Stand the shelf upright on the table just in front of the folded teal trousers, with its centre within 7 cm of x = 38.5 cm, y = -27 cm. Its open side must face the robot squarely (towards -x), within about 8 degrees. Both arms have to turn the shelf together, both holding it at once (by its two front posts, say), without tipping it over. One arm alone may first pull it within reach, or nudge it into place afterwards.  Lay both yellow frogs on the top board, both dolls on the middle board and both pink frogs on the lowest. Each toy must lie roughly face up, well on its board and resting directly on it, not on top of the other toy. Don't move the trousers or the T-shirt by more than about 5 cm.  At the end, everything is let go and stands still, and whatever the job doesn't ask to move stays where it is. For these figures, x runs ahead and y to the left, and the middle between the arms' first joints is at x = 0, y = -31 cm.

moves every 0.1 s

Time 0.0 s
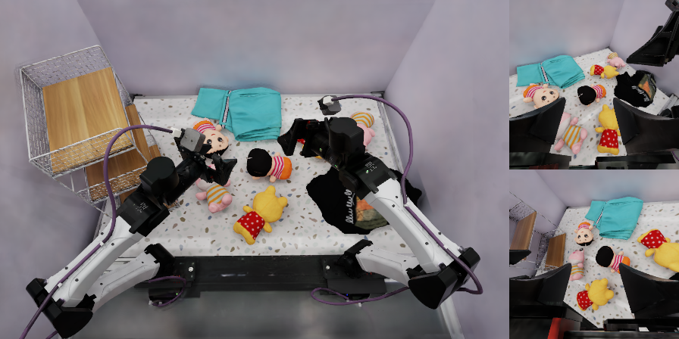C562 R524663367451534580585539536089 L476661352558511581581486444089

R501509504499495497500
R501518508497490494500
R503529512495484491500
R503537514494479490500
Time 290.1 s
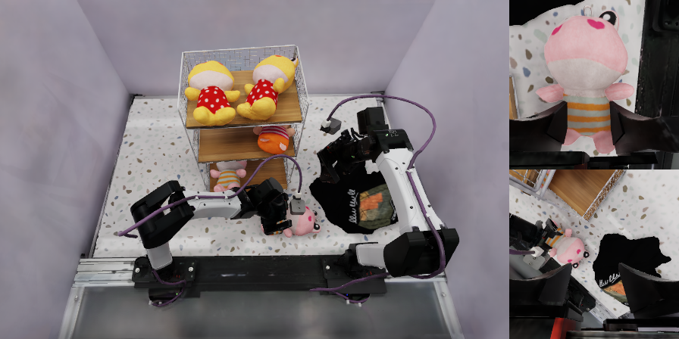C562 R555692355451582530570516570088 L520737326565576498507491401062

L493455494503491502490
L498455496508484499490
L503459501512479495490
L504469505514475492490
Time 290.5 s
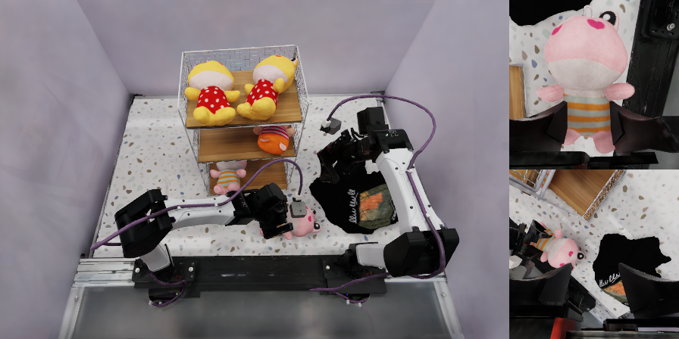C562 R555692355451582530570516570088 L518728322564576510517498401062

L500481508513473491490
L499485511513472489490
L502480514514471485490
L505474516516471481490
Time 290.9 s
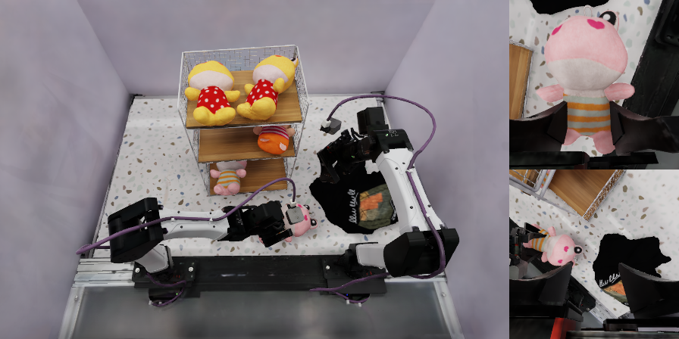C562 R555692355451582530570516570088 L516730320561573531537509407062

L506469517516472478490
L504468518516472476490
L502467518516472475490
L500467517516472474490
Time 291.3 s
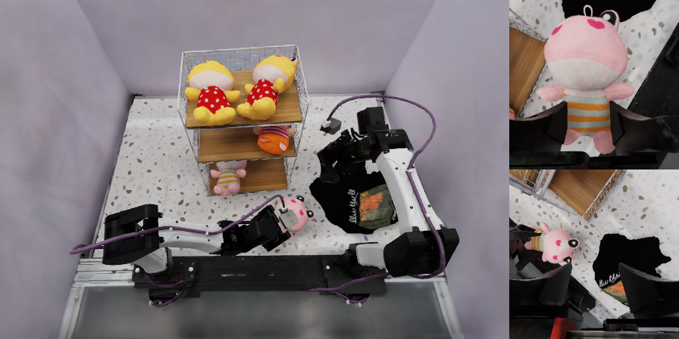C562 R555692355451582530570516570088 L515728321561559553556516418062

L498466517516472474490
L495466517515472473490
L491468517515472474490
L487473516514471475490
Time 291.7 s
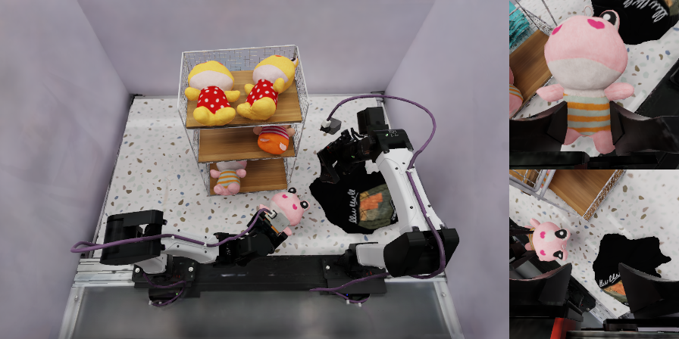C562 R555692355451582530570516570088 L512724322557540572573515433062

L484479515514471476490
L482484516512470477490
L479486517511469477490
L482485527510468478490
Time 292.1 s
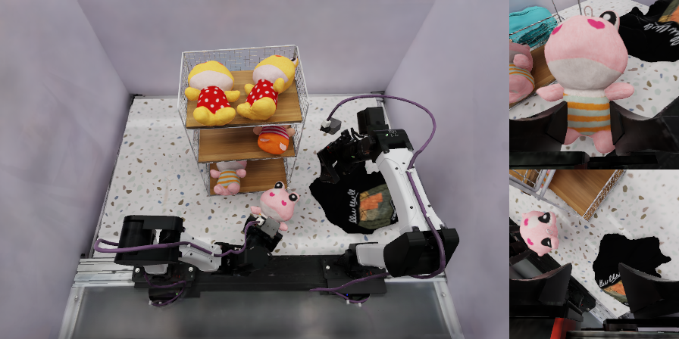C562 R555692355451582530570516570088 L509724324546525585586512450062

L484486536508467479490
L489487546506471483490
L495485553504475486490
L503481556504478487490
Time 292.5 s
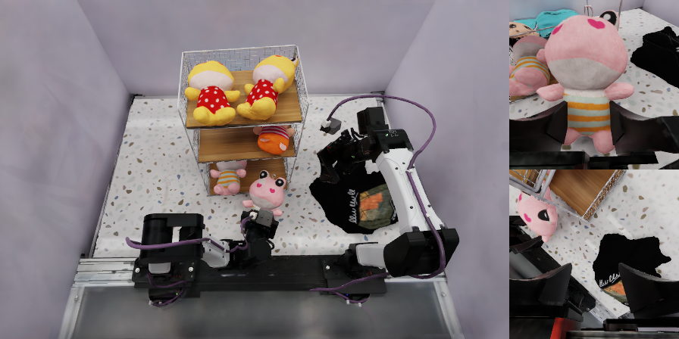C562 R555692355451582530570516570088 L504725336524515596597505475062

L507481542503484490490
L507485540503486493490
L506488542502487496490
L506489547502486497490
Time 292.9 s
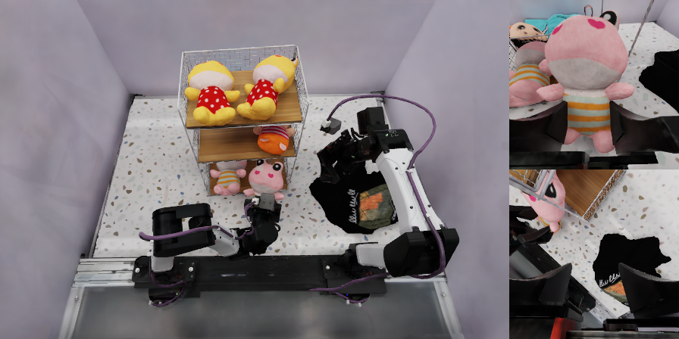C562 R555692355451582530570516570088 L506724347512513598599499488062

L504490551502486497490
L504492546502487499490
L504494539501490500490
L504494526501493500490
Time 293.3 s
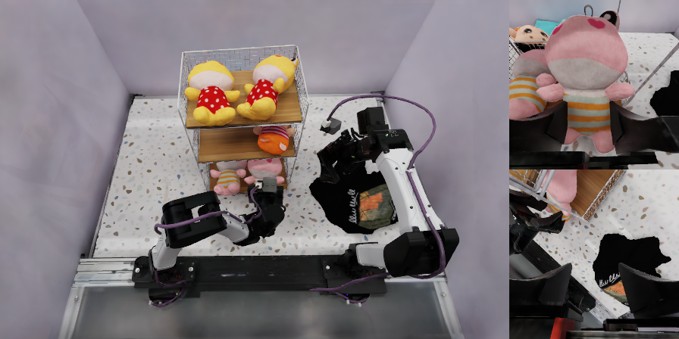C562 R555692355451582530570516570088 L506724360501511599600497500062

L503493522501494501490
L503493521501494501490
L504493523500494500490
L501493524500494500490
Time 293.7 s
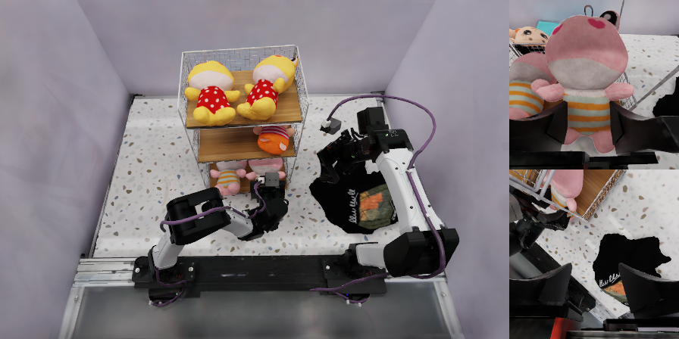C562 R555692355451582530570516570088 L507724364497511599600498503062

L500493521500494500490
L501493516501496500490
L502497513501496500490
L502499511501497499490
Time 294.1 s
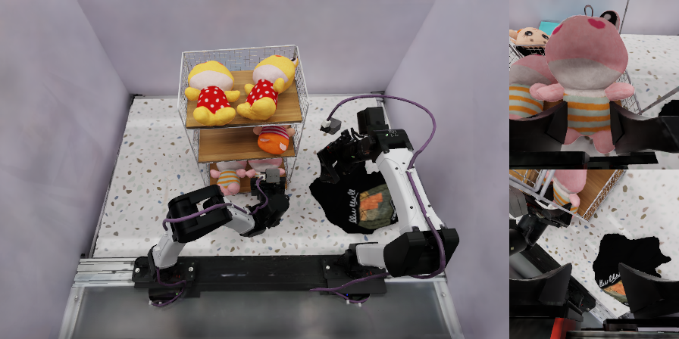C562 R555692355451582530570516570088 L507725367495512599600500505062

L502499512501496499490
L501497513501496498490
L502493513502496497490
L501491511502497496490
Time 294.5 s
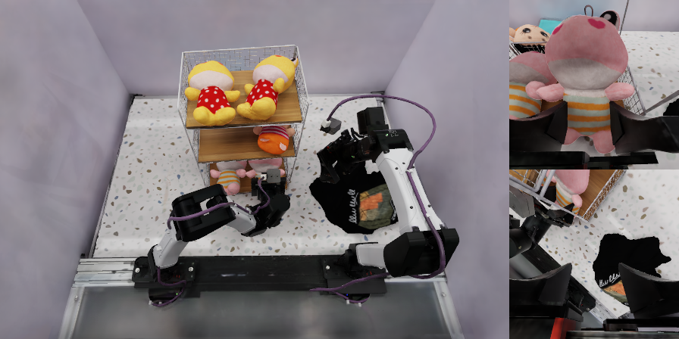C562 R555692355451582530570516570088 L507727367494512599600501506062

L501491510502497497490
L501490510502497497490
L501490510502497497490
L501490510502497497490
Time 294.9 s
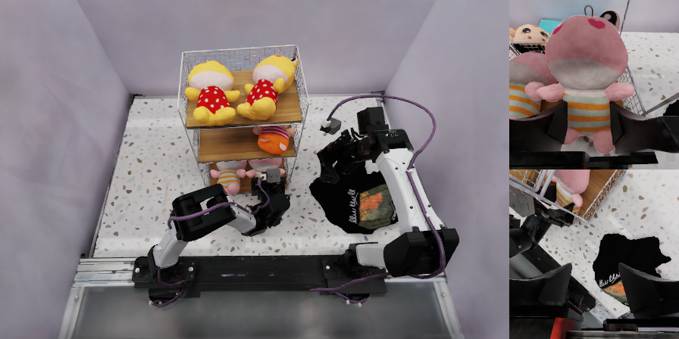C562 R555692355451582530570516570088 L507727368494512599600500506062

L501491509502497497490
L501493505
L500497502
L499499500
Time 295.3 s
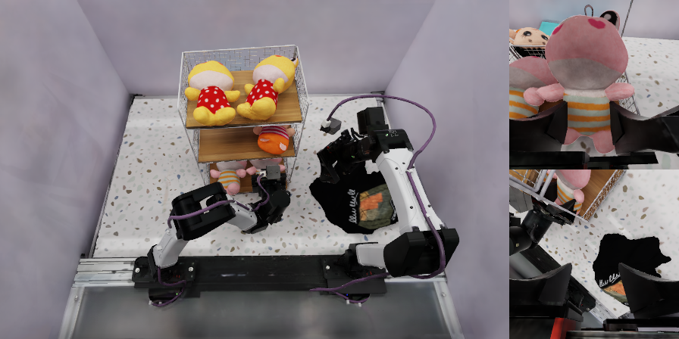C562 R555692355451582530570516570088 L507725370492511599600497508062

hold
hold
hold
L500500499500500500528
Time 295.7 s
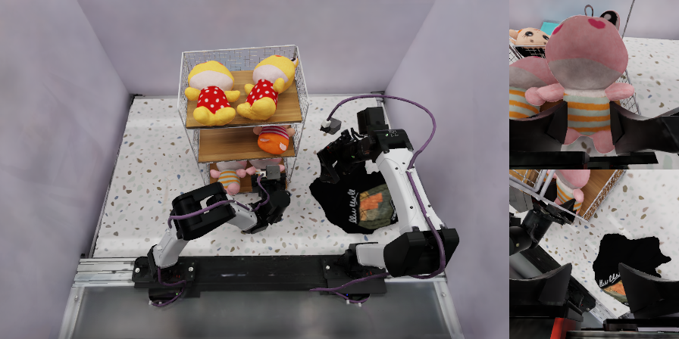C562 R555692355451582530570516570088 L507725370492511599600498509062

L501500499500500500528
L501500499500500500526
hold
hold
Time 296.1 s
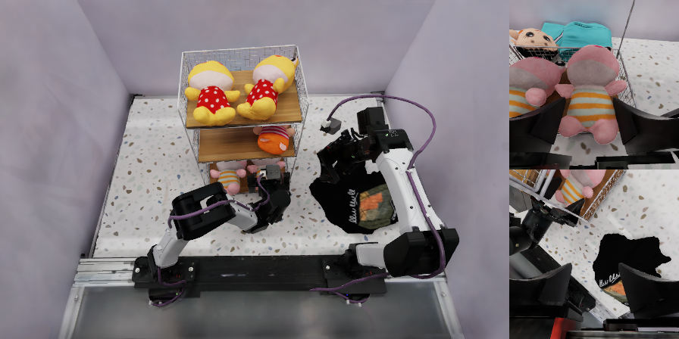C562 R555692355451582530570516570088 L507724370491510599600497509088

hold
L499502500
L499489495
L499477490
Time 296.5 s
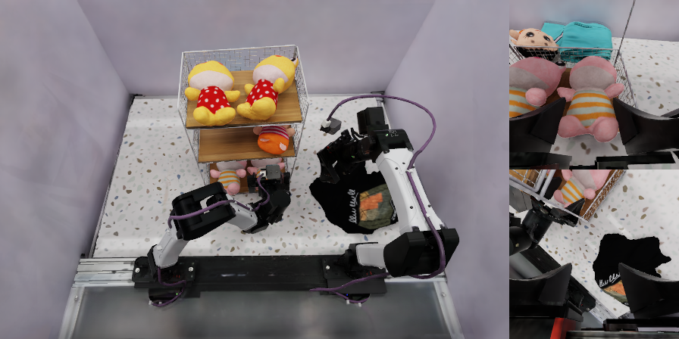C562 R555692355451582530570516570088 L507724370491510599600497509088

L498458484499501501500
L499439478
L500448481
L499469487
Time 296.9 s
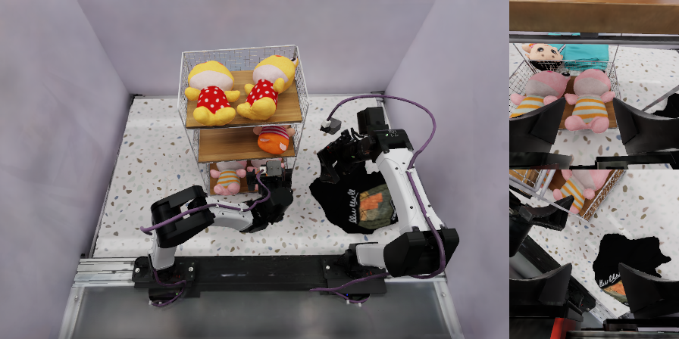C562 R555692355451582530570516570088 L507709366492510599600496508088

L498493494
L496505495497500504500
L498504496
L499502496
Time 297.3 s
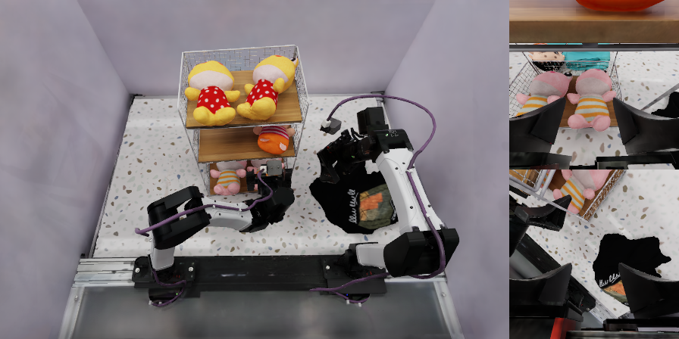C562 R555692355451582530570516570088 L507709365491511599600499509088

L500498497
L501496498
L502495498
L502494499
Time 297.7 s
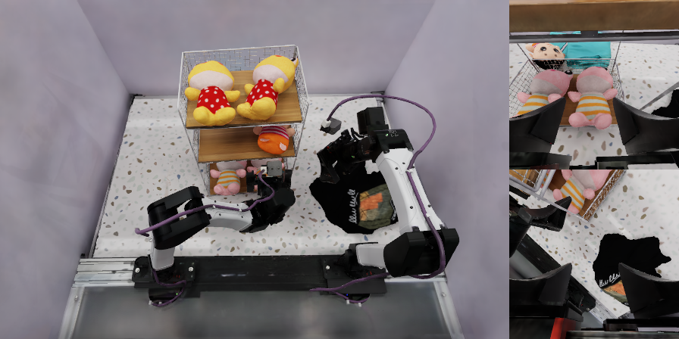C562 R555692355451582530570516570088 L506710365491512599600500509088

L501494500
L501494500
L501495501
L501498501
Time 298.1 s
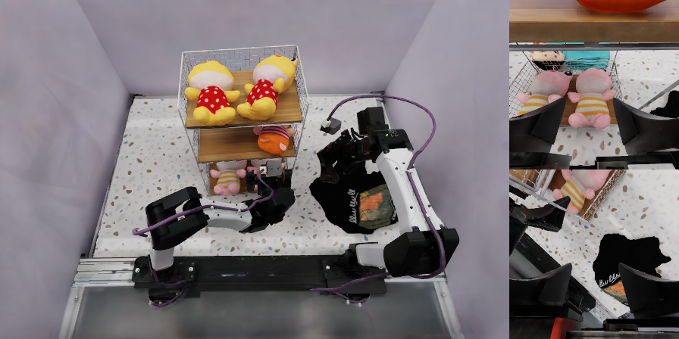C562 R555692355451582530570516570088 L507709365492512599600499509088

hold
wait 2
L491487491499503499500
L482475482497506499500
L472470475496508499500
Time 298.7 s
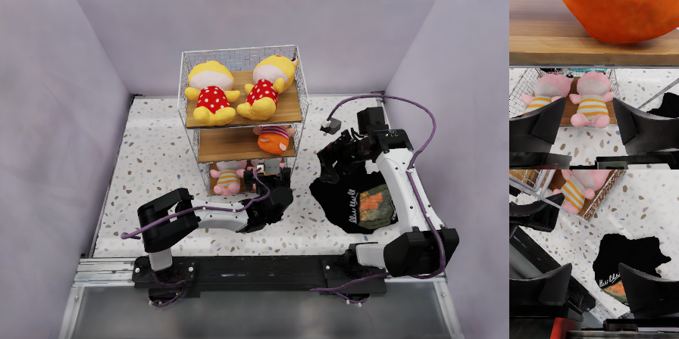C562 R555692355451582530570516570088 L505701363494511599600495507088

L465477472494510500500
L463494472492510504500
L473515480491508509500
L471524481490508510500
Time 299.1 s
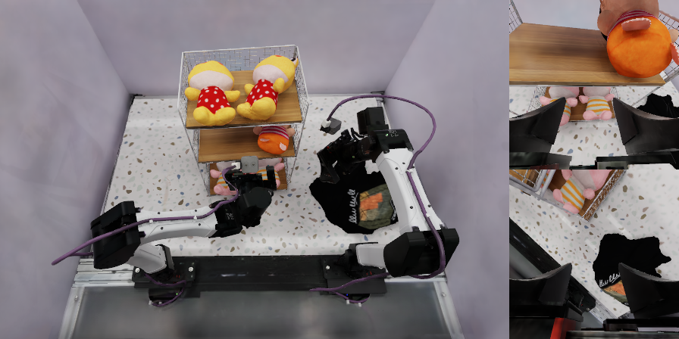C562 R555692355451582530570516570088 L495688356501513599599487501088

L467528482490507510500
L457528479489507510500
L465521484491505507500
L464524487490503506500
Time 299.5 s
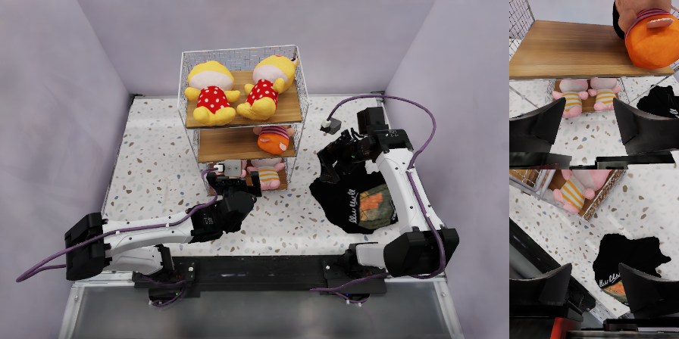C562 R555692355451582530570516570088 L486688351506517598599488497088

L461534489489502508500
L453542488487501509500
L460537490489500508500
L461536491488498506500
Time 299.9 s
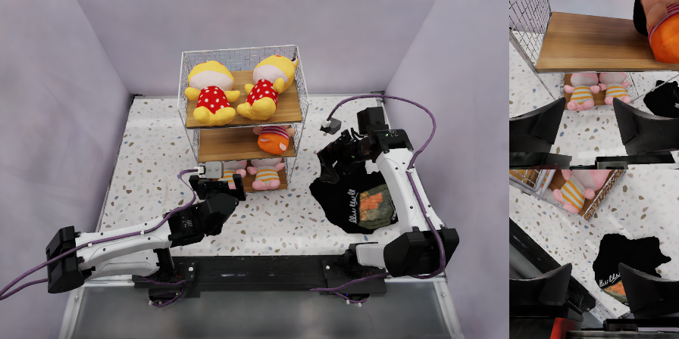C562 R555692355451582530570516570088 L474689348506523597599485497088

L461541492487497507500
L453547492485495507500
L460543492487496507500
L461542491486494505500
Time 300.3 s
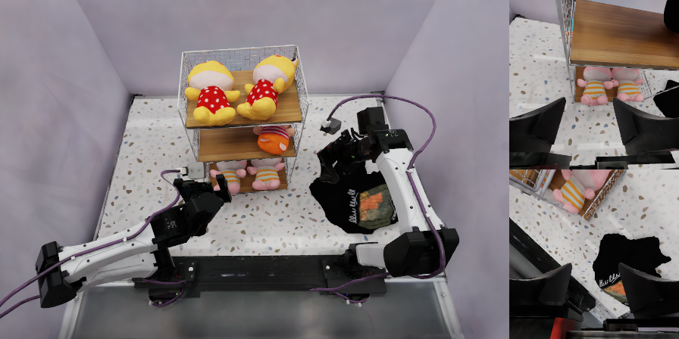C562 R555692355451582530570516570088 L462693346501530595599484504088

L461544491484492504500
L455547492483489504500
L451548490481486502500
L451547488480484500500
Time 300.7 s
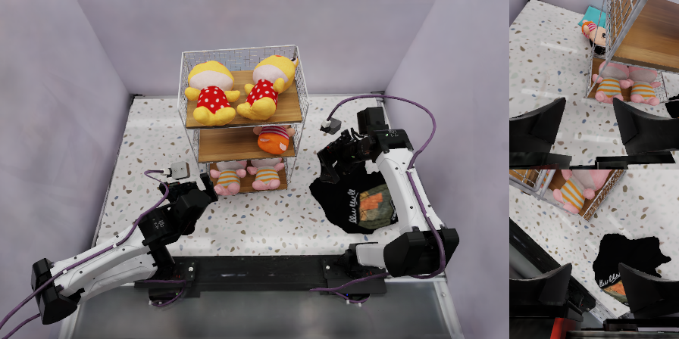C562 R555692355451582530570516570088 L450698346491539592596481518088

L464542488482488501500
L467541488482487500500
L469539488481486498500
L468536490480482495500
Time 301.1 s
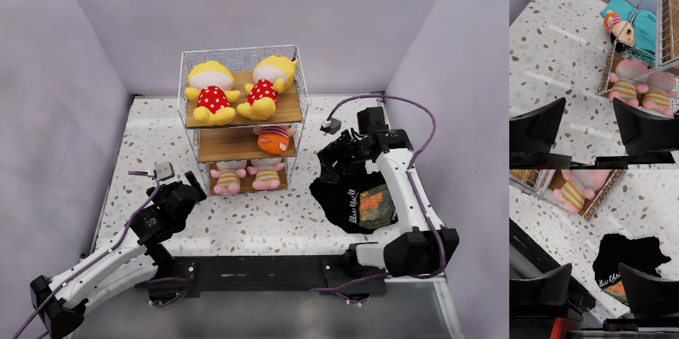C562 R555692355451582530570516570088 L441703344481548586592478532088

L468531492480480492500
L477524497481481490500
L483515502483481487500
L490508511485482484500
